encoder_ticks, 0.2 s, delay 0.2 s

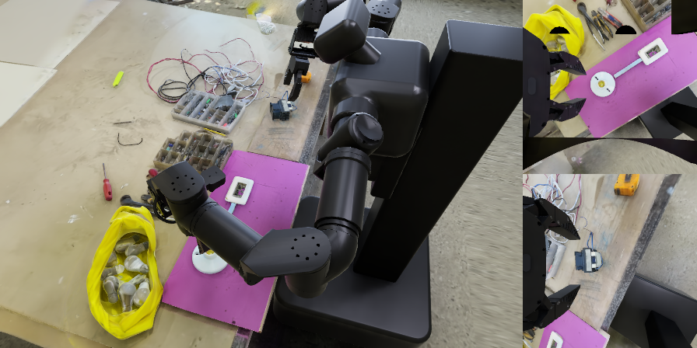R joints -98 -102 102 -132 63 -70 35, 264 -347 122, 23 11 -97, -38 92 1, 107. L joints 61 87 60 -116 -4 -8 -87, 330 403 169, 0 0 -100, -83 55 0, 62. Camera 30 816 995, 19 -63 -75, -96 -29 0
932,891,3212,543,2760,1251,2449,107,2740,3039,2728,725,2003,1955,1053,62

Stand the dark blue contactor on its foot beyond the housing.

926,867,3217,517,2818,1241,2409,106,2740,3039,2728,725,2003,1955,1053,62
